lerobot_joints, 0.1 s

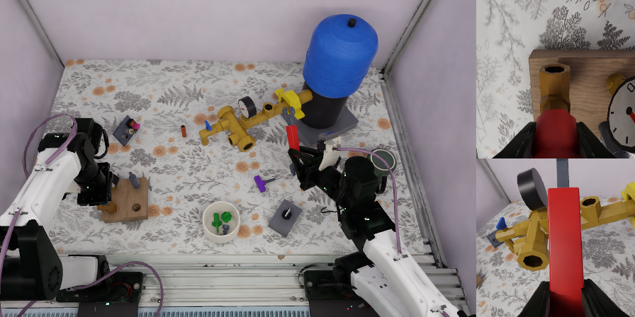R joints 18 40 22 4 -18 13, 270 -170 225, 80 56 -23, 49 -82 -29, 18. L joints 0 75 55 -70 0 -96, 199 303 112, 0 0 -100, 99 10 0, 26. Camera -161 4 956, 49 -4 -87, -1 -100 4
{"right_j1.pos": 17.7, "right_j2.pos": 40.0, "right_j3.pos": 22.3, "right_j4.pos": 4.4, "right_j5.pos": -17.9, "right_j6.pos": 13.1, "right_grip.pos": 19, "left_j1.pos": -0.1, "left_j2.pos": 74.8, "left_j3.pos": 54.7, "left_j4.pos": -69.9, "left_j5.pos": -0.2, "left_j6.pos": -96.1, "left_grip.pos": 28}

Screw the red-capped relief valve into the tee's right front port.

{"right_j1.pos": 17.7, "right_j2.pos": 40.0, "right_j3.pos": 22.3, "right_j4.pos": 4.4, "right_j5.pos": -17.9, "right_j6.pos": 13.1, "right_grip.pos": 0, "left_j1.pos": 0.0, "left_j2.pos": 74.7, "left_j3.pos": 55.4, "left_j4.pos": -71.1, "left_j5.pos": -0.6, "left_j6.pos": -96.0, "left_grip.pos": 0}
